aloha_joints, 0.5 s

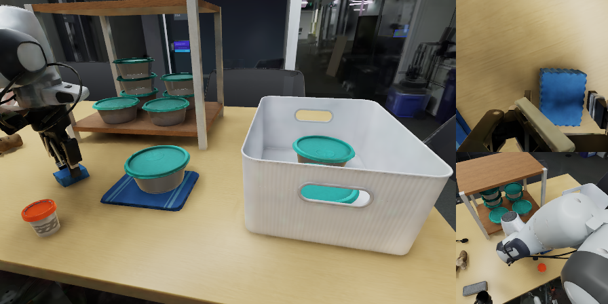R joints 35 5 6 -142 -3 148 43, 353 316 30, 0 -1 -100, -2 100 -1, 64. Camera 174 -316 338, 71 54 -46, 59 -80 -2
[0.618, 0.094, 0.105, -2.485, -0.060, 2.579, 0.753, 0.72]

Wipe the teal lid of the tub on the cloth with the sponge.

[0.617, 0.116, 0.104, -2.474, -0.060, 2.595, 0.751, 0.72]
